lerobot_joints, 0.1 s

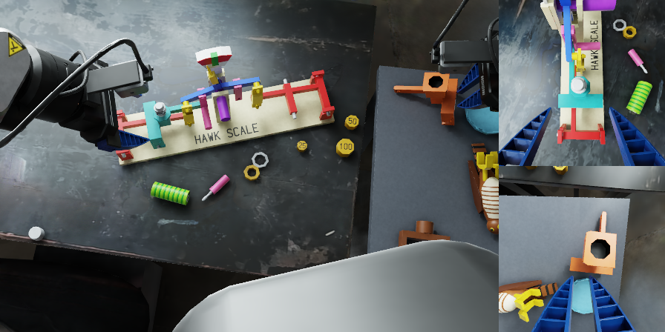R joints -50 -77 57 -72 83 -66 21, 389 -424 86, 5 15 -99, 95 -30 0, 21. L joints -67 44 -62 -55 -75 -66 -13, 474 114 93, -1 -50 -86, -100 1 0, 77. Camera 126 7 869, 28 -7 -96, -23 -97 0
{"right_j1.pos": -49.9, "right_j2.pos": -77.0, "right_j3.pos": 57.5, "right_j4.pos": -72.4, "right_j5.pos": 82.9, "right_j6.pos": -65.9, "right_j7.pos": 21.3, "right_grip.pos": 20, "left_j1.pos": -66.9, "left_j2.pos": 43.9, "left_j3.pos": -61.5, "left_j4.pos": -54.6, "left_j5.pos": -74.5, "left_j6.pos": -65.6, "left_j7.pos": -13.4, "left_grip.pos": 75}

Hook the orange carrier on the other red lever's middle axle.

{"right_j1.pos": -51.4, "right_j2.pos": -73.6, "right_j3.pos": 56.2, "right_j4.pos": -68.1, "right_j5.pos": 85.5, "right_j6.pos": -67.6, "right_j7.pos": 28.3, "right_grip.pos": 20, "left_j1.pos": -66.9, "left_j2.pos": 43.9, "left_j3.pos": -61.5, "left_j4.pos": -54.6, "left_j5.pos": -74.5, "left_j6.pos": -65.6, "left_j7.pos": -13.4, "left_grip.pos": 75}
